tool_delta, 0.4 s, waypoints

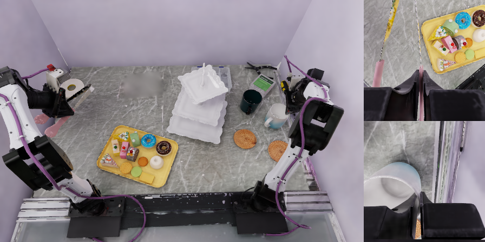R 492 863 589, 1 91 40, 100 -4 5, 6. L -382 684 460, 51 72 48, 80 -17 -58, 5. Camera 941, 1 85 53, 100 -2 0

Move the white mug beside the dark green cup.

R506494503505505500530 L500500500500500500495
